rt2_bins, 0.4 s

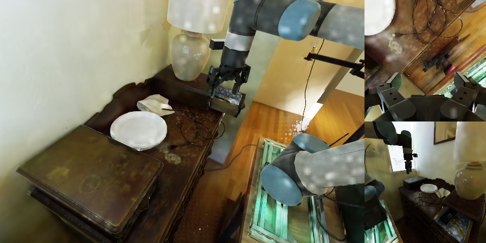R 325 -1 305, -2 1 -100, -68 -73 1, 85. Camera 260 552 609, 26 -72 -64, -90 -43 12

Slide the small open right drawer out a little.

0 144 98 120 130 125 144 0
